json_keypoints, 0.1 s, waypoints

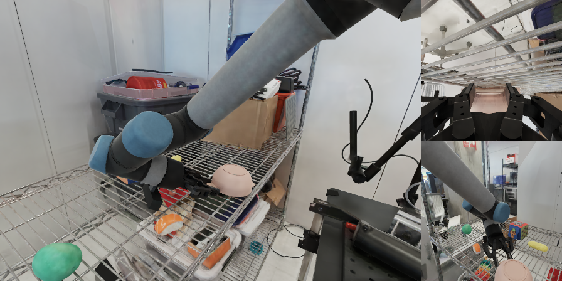R 626 -90 25, -44 -75 -49, 86 -51 0, 44. Camera 350 332 358, 51 -78 -36, -83 -56 4
{"arm": {"points": [678.9, -0.1, 84.1, 598.8, -74.1, 24.9, 653.6, -106.2, 24.9]}}

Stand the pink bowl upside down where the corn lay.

{"arm": {"points": [679.6, 0.2, 83.4, 591.7, -69.6, 25.0, 661.0, -110.4, 24.9]}}
